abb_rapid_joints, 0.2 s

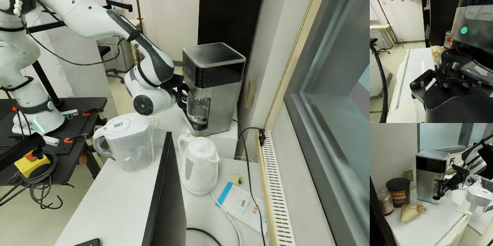R joints -12 32 -1 -111 80 114 43, 653 62 145, 33 85 -42, 93 -36 0, 19. Camera 669 -717 645, 1 75 -66, 100 -1 0
MoveAbsJ [-12.3,32.4,-0.6,-110.7,80.0,114.3,43.0], vmax, fine, tool0;
g_MoveTo 19.4;

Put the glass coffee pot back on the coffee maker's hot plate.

MoveAbsJ [-12.4,32.6,-0.3,-110.3,79.8,114.6,43.5], vmax, fine, tool0;
g_MoveTo 0.0;
